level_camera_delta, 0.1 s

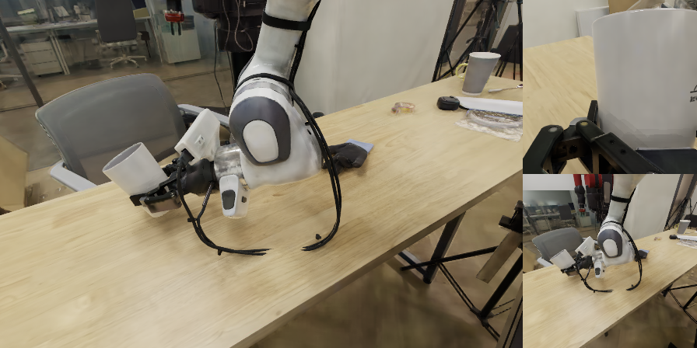R -248 316 438, -97 23 10, 10 1 99, 76. Camera 391, -3 56 83, 100 6 0

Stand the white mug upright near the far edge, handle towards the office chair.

R499504506501504504460
